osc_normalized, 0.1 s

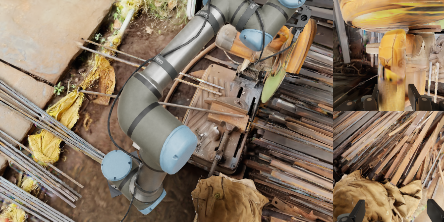R 375 -276 598, 47 0 -88, 2 -100 1, 88. L 666 466 616, 27 30 -92, -62 -67 -40, 44. Camera 112 -20 1420, 12 35 -93, 94 -34 0

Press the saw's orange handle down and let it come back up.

[0.000, 0.000, 0.000, 0.000, 0.000, 0.000, -1.00, -0.048, -0.050, -0.018, 0.016, -0.021, -0.001, 0.00]
